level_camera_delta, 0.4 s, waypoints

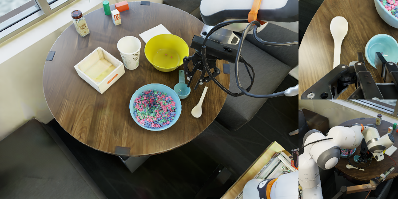R 159 609 374, -27 83 -50, -92 -6 39, 24. Camera 666, 0 89 46, 100 0 0

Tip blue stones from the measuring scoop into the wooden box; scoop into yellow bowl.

R490524485500500500501
